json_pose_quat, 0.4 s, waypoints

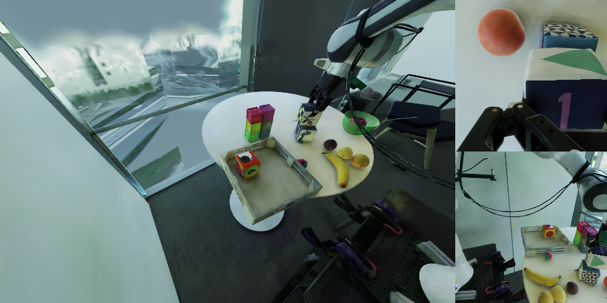R 620 -210 151, 12 13 -98, -79 62 -1, 69. Camera 311 446 516, 59 -37 -72, -54 -84 -1
{"arm": {"position": [0.620, -0.210, 0.151], "rotation": [0.083, -0.437, 0.895, 0.035], "gripper": 0.069}}

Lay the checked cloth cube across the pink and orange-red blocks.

{"arm": {"position": [0.630, -0.187, 0.238], "rotation": [0.078, -0.374, 0.924, 0.034], "gripper": 0.029}}
